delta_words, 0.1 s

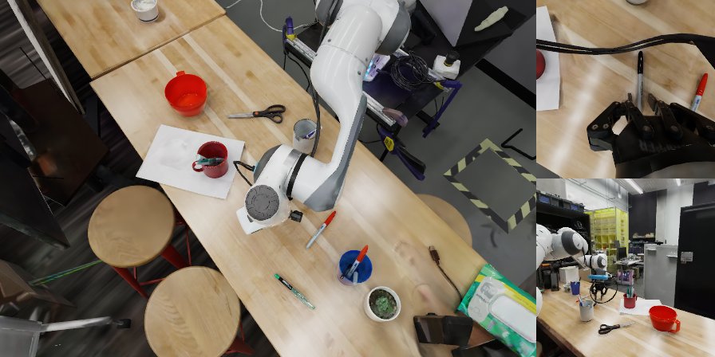R 37 948 378, 13 94 31, 93 -1 -36, 40. Camera 962, 0 89 46, 100 0 0

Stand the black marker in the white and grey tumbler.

R right 0 close 5
